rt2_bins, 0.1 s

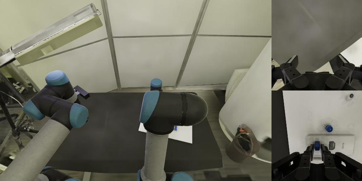R 558 -206 41, -1 0 -100, -32 -95 0, 18. L 331 247 320, 2 -2 -100, -66 -75 0, 85. Camera -113 -48 970, 69 -2 -72, -5 -100 -2

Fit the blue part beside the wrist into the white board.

0 128 127 131 128 128 128 200 128 128 128 128 128 128 0
